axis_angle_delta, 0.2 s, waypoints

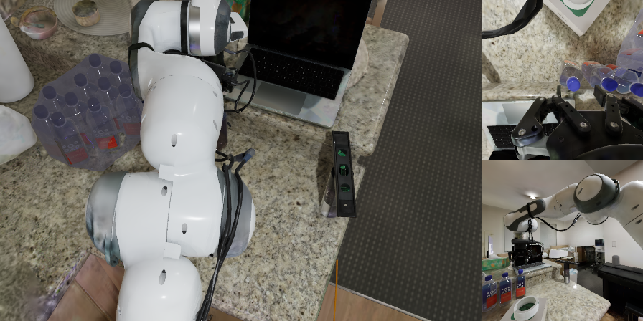R 695 161 215, 0 1 -100, 10 99 1, 64. Camera -10 -130 1034, 54 16 -83, 29 -96 0

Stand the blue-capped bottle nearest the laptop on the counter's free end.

position: 0.5 -0.3 -0.3; rotation: -0.63 -0.42 -0.65 0.8; gripper: 6.4
